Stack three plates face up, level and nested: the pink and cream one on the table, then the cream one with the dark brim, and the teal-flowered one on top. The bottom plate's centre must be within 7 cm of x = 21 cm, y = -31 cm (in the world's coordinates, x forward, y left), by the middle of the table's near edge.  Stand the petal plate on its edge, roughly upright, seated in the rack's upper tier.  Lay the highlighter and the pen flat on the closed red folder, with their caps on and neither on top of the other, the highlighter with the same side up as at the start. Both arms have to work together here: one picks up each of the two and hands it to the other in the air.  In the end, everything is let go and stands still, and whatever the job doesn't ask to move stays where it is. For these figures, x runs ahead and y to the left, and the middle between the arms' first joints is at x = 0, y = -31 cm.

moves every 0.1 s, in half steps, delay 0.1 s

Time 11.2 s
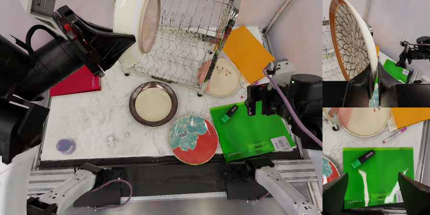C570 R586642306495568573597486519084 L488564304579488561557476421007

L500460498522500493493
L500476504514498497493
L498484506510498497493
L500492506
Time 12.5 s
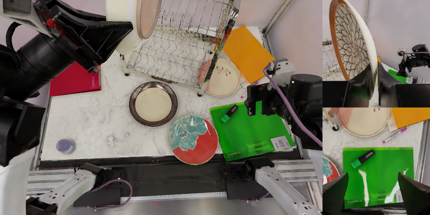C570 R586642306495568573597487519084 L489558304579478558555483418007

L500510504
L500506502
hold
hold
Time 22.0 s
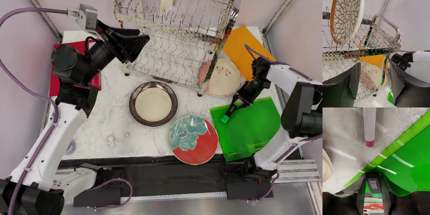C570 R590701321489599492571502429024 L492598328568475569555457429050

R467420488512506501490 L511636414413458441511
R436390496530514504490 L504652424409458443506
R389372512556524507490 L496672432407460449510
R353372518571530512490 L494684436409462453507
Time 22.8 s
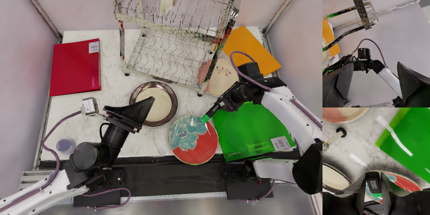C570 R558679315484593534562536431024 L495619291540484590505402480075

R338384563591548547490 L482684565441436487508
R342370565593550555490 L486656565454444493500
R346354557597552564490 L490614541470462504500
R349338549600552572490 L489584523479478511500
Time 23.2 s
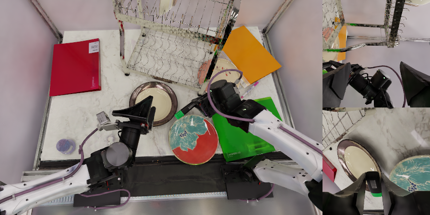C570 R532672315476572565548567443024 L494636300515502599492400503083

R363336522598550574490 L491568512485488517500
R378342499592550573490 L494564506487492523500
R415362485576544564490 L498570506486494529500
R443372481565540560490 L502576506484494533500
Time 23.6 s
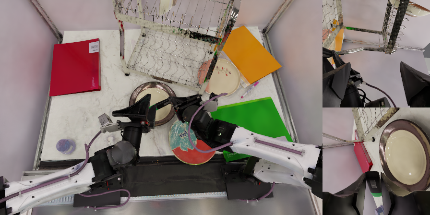C570 R509661311471535589526592472024 L493635300512501599485401503083

R482388497545534551490 L502572504484496533500
R502406508530528538490 L502566502486498531500
R513426511518520527490 L500552500489500525500
R512444509513514521490 L498536498493500520500
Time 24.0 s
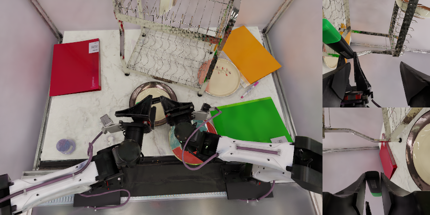C570 R506652310478516596509598485024 L494642301509506599493400507083

R506454502509508517490 L496526498493502514500
R502460500507506512490 L498520498495502510500
R500468498505504510490 L498512498498502508500
R498474498504502508490 L500506500
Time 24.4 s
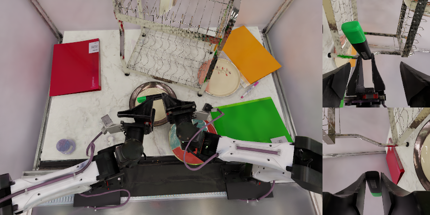C570 R507649311481513597505599488024 L493645301509509599499400509083

R496478498504500506490
R496482500
R496484500 L502496500
R496488500 L502496500
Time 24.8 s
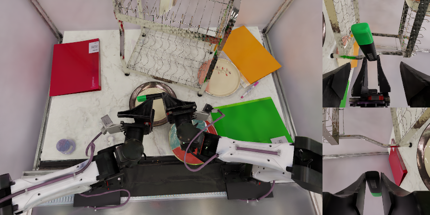C570 R507648311482511598503599489024 L493645301509510599500400510083

R496490500 L500496500
R496492500 L500496500
R496494500 L500496500
R496494500 L502496500
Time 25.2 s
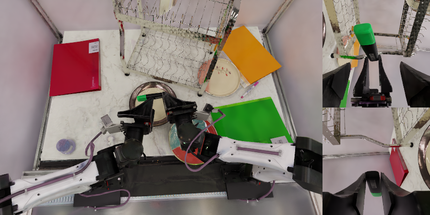C570 R507647311481511598503599490024 L493645301509510599501400510083

R496496500
R496496500
hold
hold
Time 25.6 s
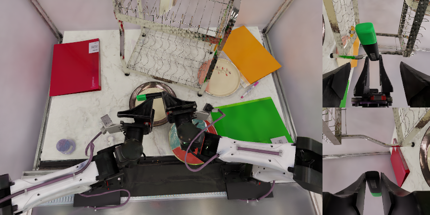C570 R507646311481510598502599490024 L493645301509509599500400509083

hold
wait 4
L499500518501496490500
L498500538501494480500
L497500552501492476500
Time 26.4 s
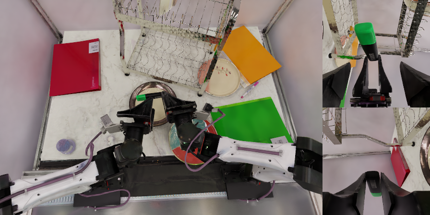C570 R507646311481510598502599490024 L492644303507508599497400508083

L503504554501496476500
L507500546503500478500
L510492543505504482500
L508488527505504484485
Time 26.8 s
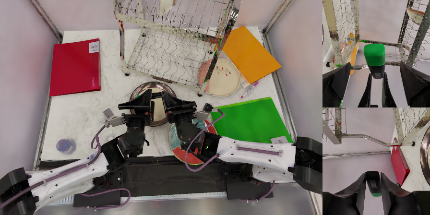C570 R507646311481510598502599490024 L491649312503510599493401510083

L509490513505506486485
L510490503505504488475
L506496502503504490485
L502504502500502494477
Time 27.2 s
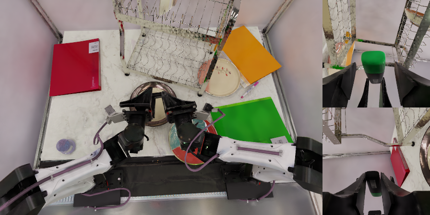C570 R507647311481511598502599490024 L493648313505508600490401509054

L502506500500502494486
L500504500500500494479
L500502502500500494488
L500498502500500494484
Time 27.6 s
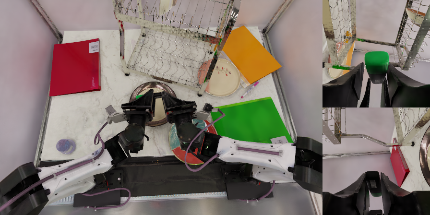C570 R507647311481511598503599489024 L493649314506508600489401508030

L500500502500500496492
L500502500500500498472
L500502500500500498473
L500502500500500498474
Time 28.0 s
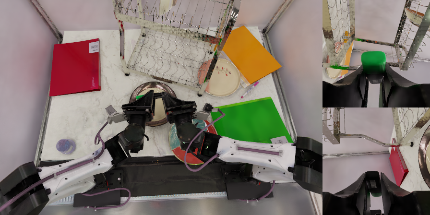C570 R507647311481511598504599489024 L493649314506507600488401508026

L500502500500500498474
hold
hold
hold
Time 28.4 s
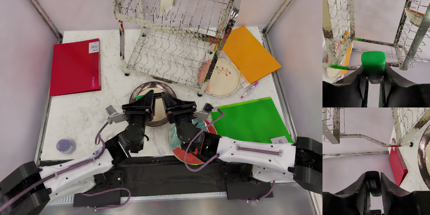C570 R507647311481511598504599490024 L493649314506507600488401508026

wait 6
R500498500500500504534
R500498500500500504534
R500498500500500502531
R500506500 L500496500
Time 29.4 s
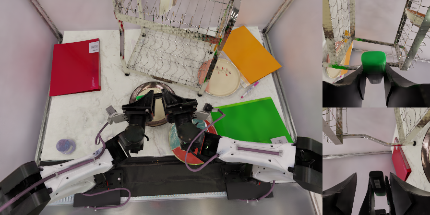C570 R507646311481510598499599490057 L493650313506508600487401508026

R502510500498500492500 L500494502
R502510500498500492500 L500494502
R502510500498500492500 L500494502
R502510500498500492500 L500494500
R500508500498500494500 L500494500
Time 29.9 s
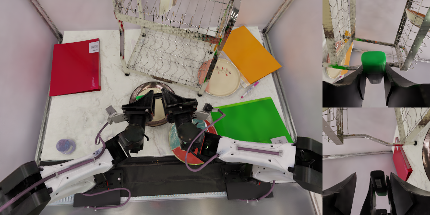C570 R507646311481510598500599490057 L493650314506508600487401508026

R513502477498498494500 L500496500
R527496455 L500496500
R562508473487496487500 L470500498500502502490
R596534510475496477500 L440504497
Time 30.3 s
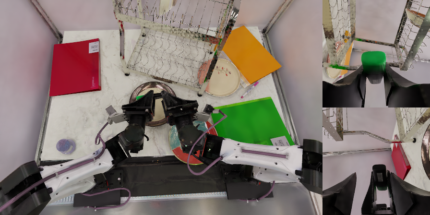C570 R507641306476510597499599490057 L492650314506508600487401508026

R631576550456494459500 L421518508494512528490
R644610570443488447500 L425538518487524553490
R643632560429480442500 L448558531475542583490
R632634544421474441500 L468580534466556600490
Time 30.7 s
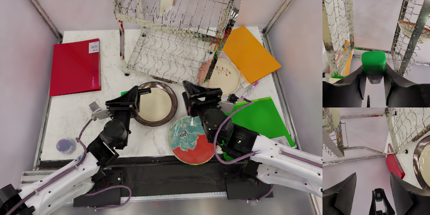C570 R532644319483530594511595472057 L475648318504509600500400509026

R623616529417468449500 L484580531462570606490
R621598521416464455500 L488564527464578604490
R625594519416462463500 L481562523466586602490
R623596517416460467500 L469562518466588600490
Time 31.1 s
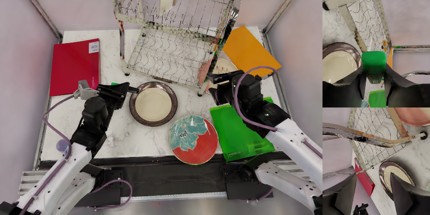C570 R556654330490564576531575441057 L466659327517535592550416523026

R621596515419458475500 L455558517468592596490
R621590515423458482500 L445552519471596592490
R623588517427458488500 L433552520473600589490
R625586519428460490500 L425556520473602585490
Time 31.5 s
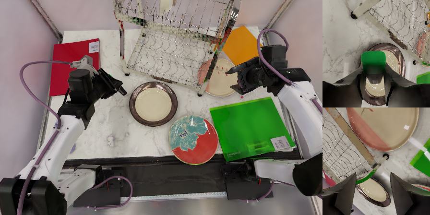C570 R578664338491588547544545423057 L455666333527560575587451508026

R627586519432460492505 L419558517473604581490
R629588515434462494505 L415556515474606577490
R624584507438464496500 L411554513472608573490
R620578501442468497500 L405554513470608570490
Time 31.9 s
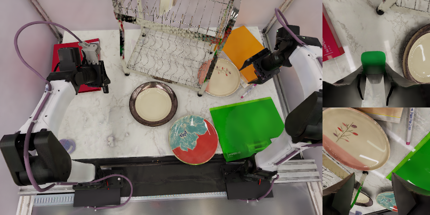C570 R600675349491598520556522420062 L440674340528580552595485471026

R599566490450472497500 L403552510468610566490
R579552481456478497500 L399552506466610566490
R548536465464484498500 L394548504462610564490
R524524459472490500500 L390544504460608562490
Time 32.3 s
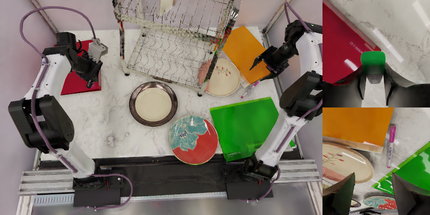C570 R614682354491599505564510424062 L425682347521593529571506430026

R508518458478494501500 L387542506459606560490
R508518466482496501500 L387540506457604558490
R509518476486498499500 L404544498457588550490
R509518478488498499500 L420548495462576540490
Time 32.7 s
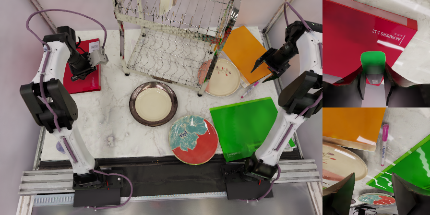C570 R613682351490599500566507425062 L408688353502600510529509405026

R509518484490500499500 L451558485470550526490
R507518488492500500500 L473562482479532517490
R504514492494500500500 L487556483485516509490
R502508496 L495558486488510505490
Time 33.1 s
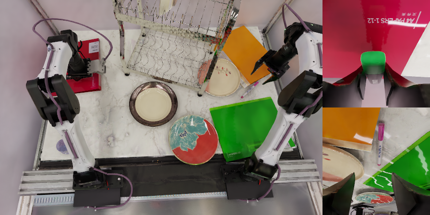C570 R614684349490599496567504426062 L402695352493600501509502400026

R500504498 L497542488492506504490
L499534488492504502490
L501526484490502501490
L501518486492500502490
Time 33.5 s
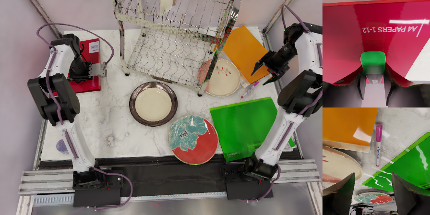C570 R614684349491599495567503426062 L402698352492600501507502400026

L501518484490500501490
L501518484490500499490
L501518484490500499490
L503514486492500500490
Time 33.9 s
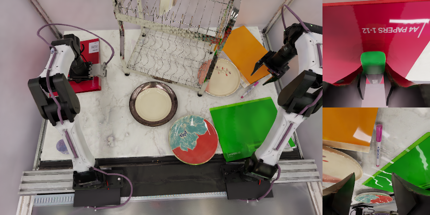C570 R614684349491599495567503426062 L401700352491600500507501400026

L503508490
L503508490
L505508490
L504508492
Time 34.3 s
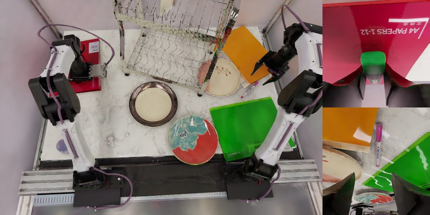C570 R614685349490599495567503426062 L401700352491600500507500400026

L504506492
L504506492
L504504492
L504504494
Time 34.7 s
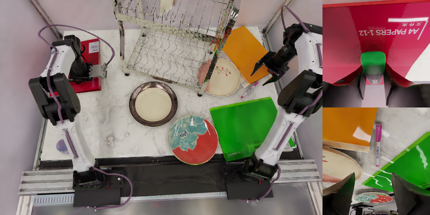C570 R614685349490599495567503426062 L401700352490600499507500400026

L504504494
L504504494
L504504496
L504504496
L504502496
L504502496
L502502496
L502502498
L502502498
L504502498
L504502498
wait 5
R499524490496500502479 L502502498500500498527
R497550482492500502479 L502502498500500498527
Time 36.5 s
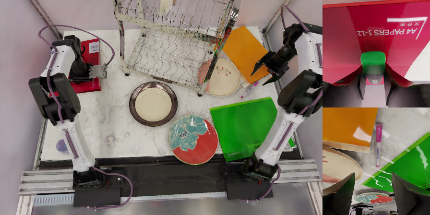C570 R614685349490599495567503426056 L401700351491600498507499400027

R497572478492500502470 L502502498500500498525
R501574484496500500484
R506562500504500498489 L502482500
R509550513508500496500 L502462500
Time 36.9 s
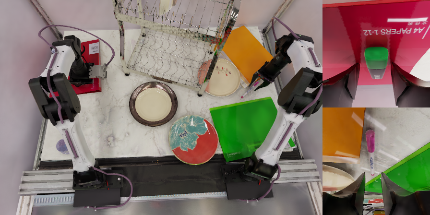C570 R612698343488598486567498426026 L401700351491600498507499400051

R509540519508500496500 L502438500
R507538514506500496500 L500412508
R506530508 L499392514510498503500
R504524502 L497376520516494505500
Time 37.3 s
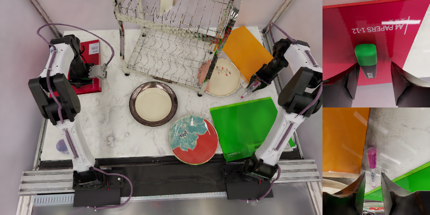C570 R613703345489599490567500425026 L404695347496600491507492401052

R504516502 L526382497524472495500
R504514502 L555384477533450486500
R504514502500498500474 L587386455544426474500
R504514502500498500474 L607374458556412469500
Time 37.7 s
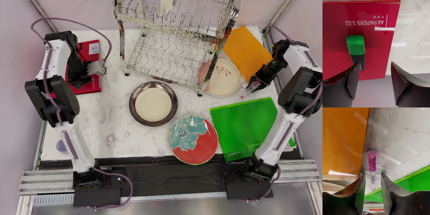C570 R613703345489599491567501425015 L411688338506599489524488404052

R504514500498498500485 L612374476566400468505
R502512498498498500492 L607382492570394464505
R502512498498498500492 L604394498568392460505
R502512498498498500492 L602398502567390458500
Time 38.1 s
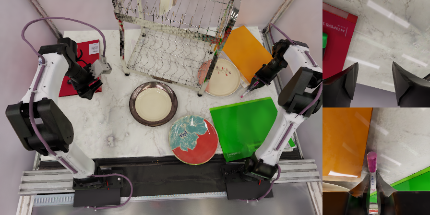C570 R613703345489599491567501425009 L429677323521597511564494424057

R502482498 L606392502565392454500
R500454496 L608386502567392450500
R469426488508504500492 L608382498567394442500
R439398480518508501492 L609382492568394436500
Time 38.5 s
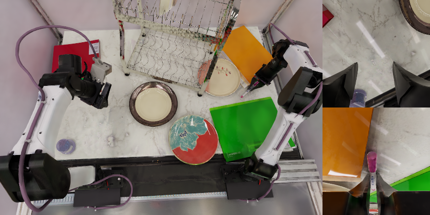C570 R613703345489599490567500426009 L447669310528589537591488461057

R396378468534516504492 L603384492566398428500
R359360472550520503492 L597384494566398424505
R337360485566522504492 L582388501565402416506
R332370492574524506492 L572386506563404407505
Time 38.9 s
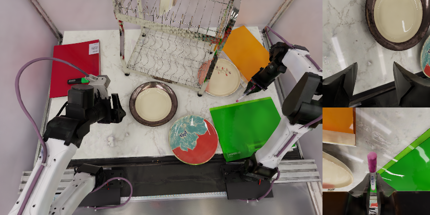C570 R597690334490599501564507423009 L465664297532572562593465493062

R336388493575528512492 L559384521562406397500
R340396489575530518492 L554376531561406387500
R340398491579532523492 L553372547557408379500
R340396493583532527492 L555364557555408373500
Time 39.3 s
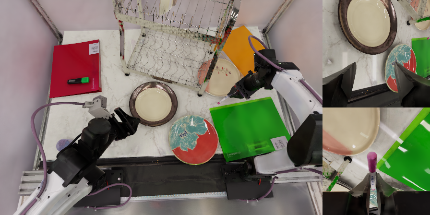C570 R573679326487594531558532425009 L478663290533551579574434512064

R342392495584534533492 L554358569554410371505
R346390499586536539492 L556356573550412369505
R347386505587538547492 L542360571545422380500
R349380509589538553492 L531360560542432388500
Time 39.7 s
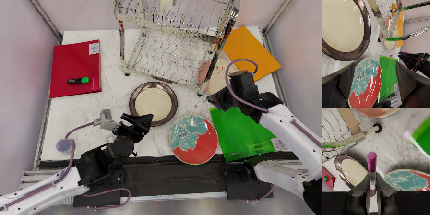C570 R547671318480577561550561439009 L491662295523532592541411521068

R353372508589540559492 L507360546539448408500
R358360504588540565492 L492366534534460426500
R370356497582542569492 L481378525529470442500
R385362487576542568492 L481396519525476453500
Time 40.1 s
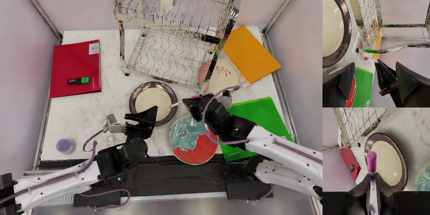C570 R521663313473547584535586463009 L494657299514521597517403518068

R417374487562538564492 L483408513520482461500
R443382487551534559492 L483414513520484465500
R480396499535528550492 L485422511518486469500
R500412504524522539492 L491436510513488475500
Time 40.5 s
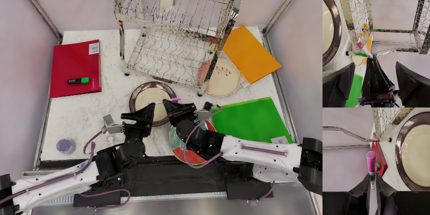C570 R507656309476520595515597483009 L492651300512514598507401514068

R510426505516514529492 L496454508509492482500
R508442498511508521492 L502466504507496488500
R504454496507504516492 L504476502504500492500
R502460494505502512492 L506488500
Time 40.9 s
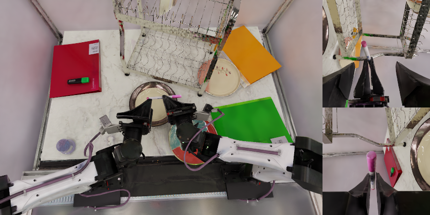C570 R508651311481514597507599487009 L491645301508509599499400509068

R502464492505502510492 L504498500
R500468494503500510492 L504502498
R500472496504500508492 L504504498
R500482500 L504504498
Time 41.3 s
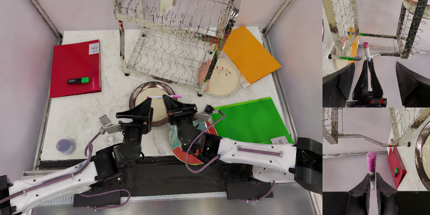C570 R508647310481511598503599489009 L491645301508509599498400509068

R498494500 L504504498
L502506498
L502506498
L502506500
L500506500
L500506500
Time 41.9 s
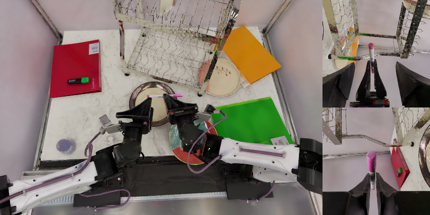C570 R508647310481511598502599490009 L492644301508509599498400509068

L500506500
L500504500
hold
hold
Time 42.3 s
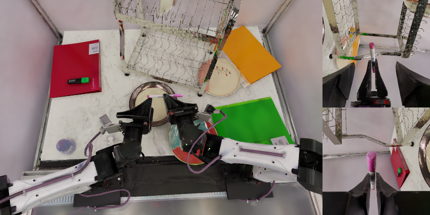C570 R508647310481511598502599490009 L492645301509509599499400509068

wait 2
L507496514
L516488529
L520486541
L519486549
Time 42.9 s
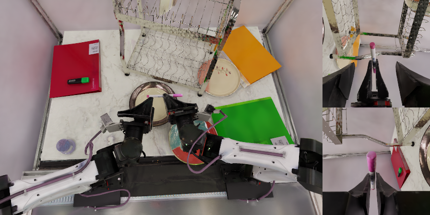C570 R508646310481510598502599490009 L493645304509510599501401510068

L511490545504502494500
L510490541504502492500
L506482528507502490484
L507484516507502490484
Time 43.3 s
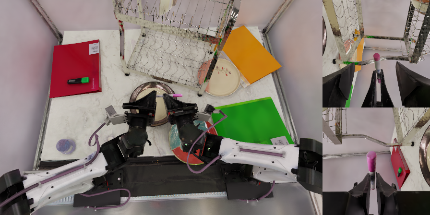C570 R508646310481511598502599490009 L495648310508513599504401512064

L504484508507502490474
L500486508507500490484
L498492508506498492476
L496498506504498492485
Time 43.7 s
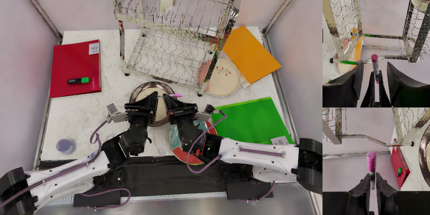C570 R508646310481511598502599490009 L496647311510511599503401511034

L494498506504498494479
L492498504502498494487
L492500504502498496486
L492502504502498496494
